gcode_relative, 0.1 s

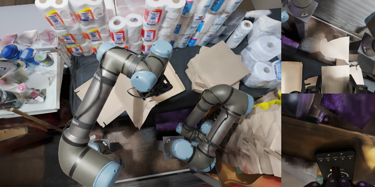R 189 -648 -120, 22 -51 -83, 92 40 0, 0. L 279 -62 448, -31 12 -94, -45 86 25, 40. Camera 67 0 1205, 29 -4 -96, -4 -100 3

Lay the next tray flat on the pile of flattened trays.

T2 G91 G1 X9.1 Y17.2 Z-41.1 A7.4 B2.2 C-2.3 S0.1
